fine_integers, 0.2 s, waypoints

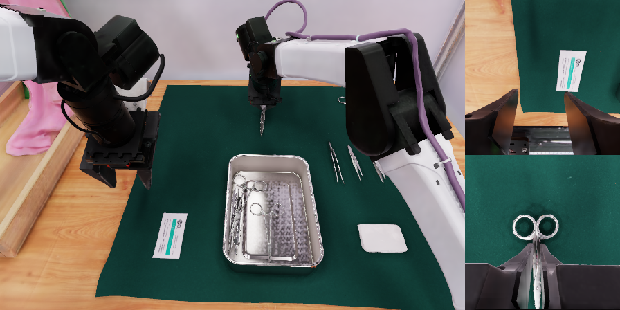R 584 -72 31, 71 -9 -70, -11 -99 1, 9. L 255 168 116, 30 0 -95, -1 -100 0, 56. Camera -69 -10 494, 71 2 -70, 2 -100 -1
58395,-7153,3058,28471,-1502,11880,894,25481,16842,11613,-31024,138,-4763,5555

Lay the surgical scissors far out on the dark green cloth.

59357,-7404,2163,28374,-1345,12289,0,25464,16830,11644,-31014,123,-4571,5558
